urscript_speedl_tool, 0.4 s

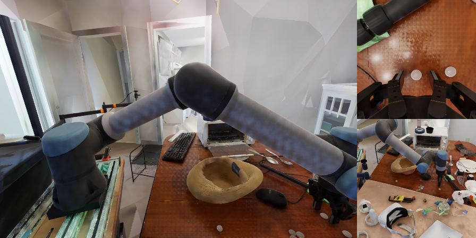R 487 470 390, 0 100 0, 8 0 -100, 44. Camera 492, -1 27 96, 100 5 0

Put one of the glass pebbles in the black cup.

speedl(in_tool([0.001, 0.001, 0.000, 0.00, 0.00, 0.00]), a=5)
rq_move(123)
